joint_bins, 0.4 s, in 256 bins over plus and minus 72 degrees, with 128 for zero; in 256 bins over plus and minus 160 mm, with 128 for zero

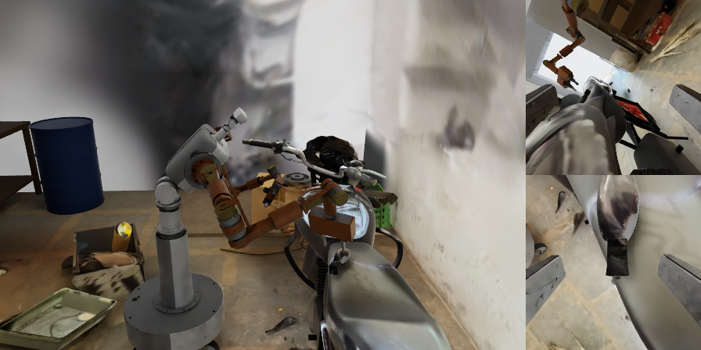R joints 69 -9 -1 -94 99 95 -37, 682 -646 1003, 21 26 -94, 78 -62 1, 64. L joints 23 84 -74 -102 -91 75 120, 536 34 901, -31 -95 -3, -45 17 -88, 84. Base. Camera 278 -1880 1741, 11 93 -34, 99 -11 0

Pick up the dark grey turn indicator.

127 125 123 128 128 120 124 172 128 128 128 128 128 128 128 254 128 128 128
